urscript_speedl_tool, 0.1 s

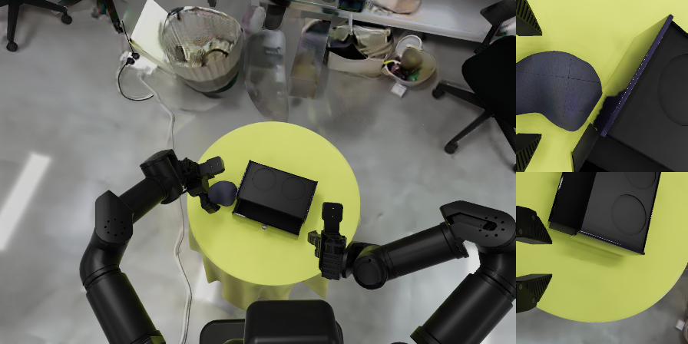R 189 1140 284, 2 91 42, 100 1 -7, 38. L -153 1262 465, 31 95 7, 21 0 -98, 108. Camera 1279, 0 92 40, 100 1 0

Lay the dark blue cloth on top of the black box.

speedl(in_tool([0.002, 0.009, -0.001, 0.00, 0.00, -0.03]), a=5) # right
rq_move(164) # right
speedl(in_tool([0.000, 0.000, 0.000, 0.00, 0.00, 0.00]), a=5) # left
rq_move(0) # left
